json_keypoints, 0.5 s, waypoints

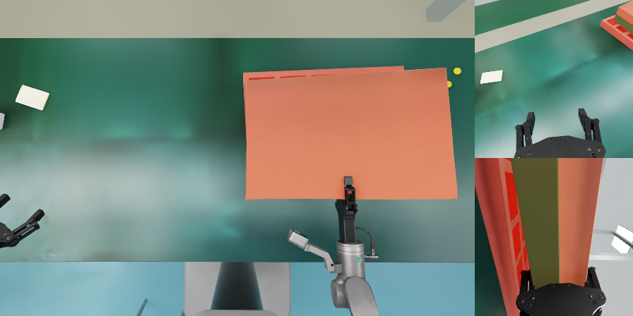R 310 -253 110, 100 3 2, -2 12 99, 60. L 251 436 198, 74 -30 -60, -38 -93 0, 72. Camera 293 -3 735, 11 0 -99, 1 -100 0
{"right": {"points": [190.1, -256.9, 108.1, 311.0, -257.7, 70.8, 309.1, -248.1, 150.1]}, "left": {"points": [161.8, 471.9, 269.3, 233.5, 392.9, 197.5, 268.4, 478.5, 197.6]}}

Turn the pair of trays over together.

{"right": {"points": [192.6, -255.7, 79.3, 312.5, -251.5, 59.9, 312.5, -251.5, 98.8]}}
